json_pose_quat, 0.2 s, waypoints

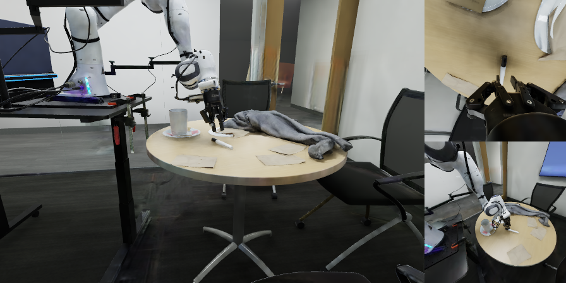R 598 -135 69, 20 -29 -93, 81 59 -1, 38. Camera 618 -1175 332, -4 95 -29, 100 4 0
{"arm": {"position": [0.598, -0.135, 0.069], "rotation": [0.160, 0.444, 0.877, -0.087], "gripper": 0.038}}

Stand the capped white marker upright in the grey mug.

{"arm": {"position": [0.602, -0.136, 0.052], "rotation": [0.167, 0.441, 0.878, -0.087]}}
